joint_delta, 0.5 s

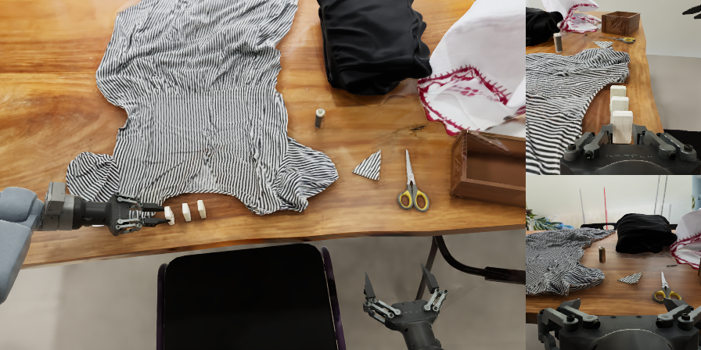R joints -97 79 33 128 9 -15 -5, 420 -211 107, 95 15 -29, 15 -99 0, 103. L joints 0 -45 57 -35 -66 -27 78, 562 255 27, 16 -89 -42, -99 -17 0, 25. Camera 143 -7 966, 48 4 -87, 2 -100 -4

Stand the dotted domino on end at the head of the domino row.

L502492499512498497504489
